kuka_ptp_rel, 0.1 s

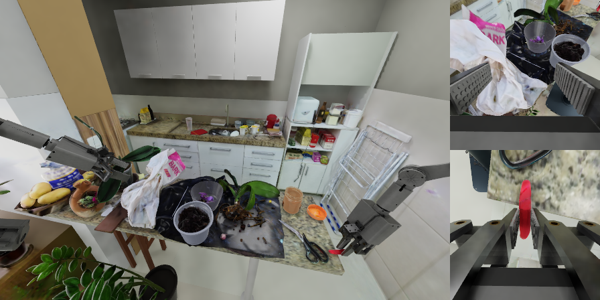R joints -10 19 -21 -107 106 41 -56, 368 -436 25, -2 20 -98, 100 2 -1, 15. L joints 41 60 -101 -111 -79 106 3, 508 347 262, 36 -61 -71, -86 -51 -1, 79. Torso joints 316. Base. Camera 51 -2 594, 88 -1 -47, -1 -100 1

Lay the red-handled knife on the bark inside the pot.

R: PTP_REL {A1 2.18, A2 -1.88, A3 0.73, A4 -0.68, A5 1.35, A6 3.46, A7 -0.52}
R: GRIP(0.0)
L: GRIP(80.6)
